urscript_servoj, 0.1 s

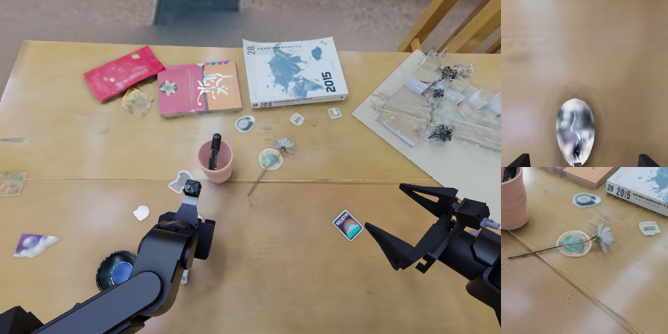R joints 2 28 8 -118 -36 19 46, 378 -150 198, 69 59 -42, 65 -76 -1, 98. L joints 32 -44 -69 108 55 46 -57, 378 203 52, 33 -8 -94, -23 -97 0, 51. Camera 303 104 617, 35 -4 -94, -4 -100 3
servoj([0.0272, 0.4876, 0.1411, -2.0561, -0.6362, 0.3284, 0.7954]) # right
rq_move(5) # right
servoj([0.5602, -0.7635, -1.2101, 1.8867, 0.9520, 0.8072, -1.0007]) # left
rq_move(126) # left

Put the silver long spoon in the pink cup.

rq_move(0) # right
servoj([0.5538, -0.7534, -1.2040, 1.8540, 0.9566, 0.7838, -0.9819]) # left
rq_move(122) # left
